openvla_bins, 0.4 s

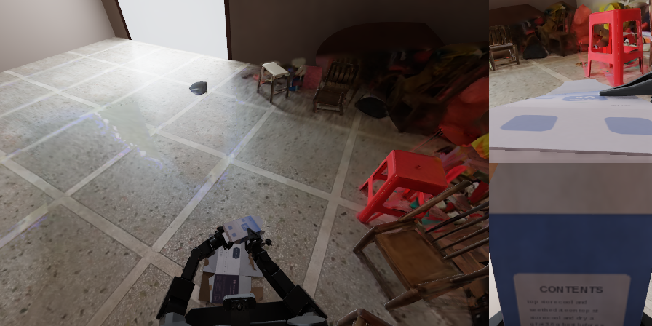R 19 402 1217, -46 -63 63, -25 77 59, 62. L -61 385 1195, 83 -45 31, 55 66 -51, 72. Camera 1464, -1 -70 -71

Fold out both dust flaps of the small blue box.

129 128 128 128 127 128 131 129 128 128 130 128 127 254
